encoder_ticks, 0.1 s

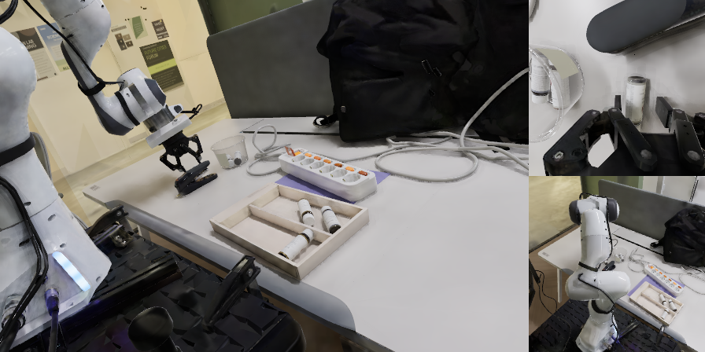R joints 41 41 -2 -116 -28 159 1, 474 365 25, 19 -10 -98, -87 44 -21, 50. Camera -19 -620 373, 56 73 -38, 68 -67 -29
2511,2510,2027,733,1731,3861,2065,50

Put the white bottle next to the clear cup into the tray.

2523,2531,2014,752,1725,3874,2071,50
